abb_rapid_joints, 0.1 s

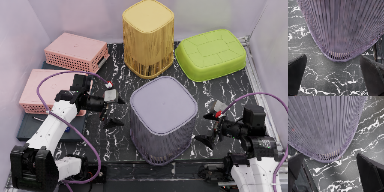R joints -2 23 31 -48 -57 -36, 139 -178 176, 44 82 -37, 88 -47 1, 92. L joints -10 68 49 -47 64 63, 203 129 179, 3 -92 -40, -100 -2 -1, 92. Camera -193 23 952, 52 2 -85, -1 -100 -3
T_ROB_R: MoveAbsJ [-2.2,23.2,30.6,-47.9,-56.8,-35.5], vmax, fine, tool0;
T_ROB_R: g_MoveTo 92.2;
T_ROB_L: MoveAbsJ [-9.9,67.6,49.4,-47.2,64.5,63.4], vmax, fine, tool0;
T_ROB_L: g_MoveTo 92.2;

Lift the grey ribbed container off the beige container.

T_ROB_R: MoveAbsJ [-1.7,23.1,30.6,-47.6,-57.1,-35.3], vmax, fine, tool0;
T_ROB_R: g_MoveTo 91.8;
T_ROB_L: MoveAbsJ [-10.3,67.3,48.8,-45.8,64.8,62.4], vmax, fine, tool0;
T_ROB_L: g_MoveTo 92.1;
